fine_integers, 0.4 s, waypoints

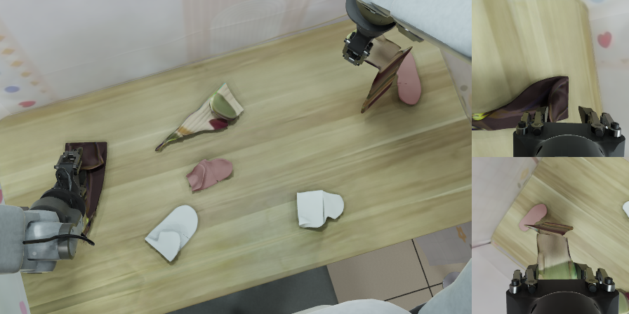R 463 -340 280, 8 -15 -98, -61 77 -17, 57. L 465 211 55, 59 -15 -79, 77 -20 61, 51. Camera 143 -17 1210, 21 -6 -98, -28 -96 0
46263,-33970,28015,-10191,29291,-2703,5714,46516,21099,5527,20332,15772,5370,5104

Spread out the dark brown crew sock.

37028,-41751,28459,-13842,28590,-2519,1688,46532,21123,5526,20331,15778,5373,4958
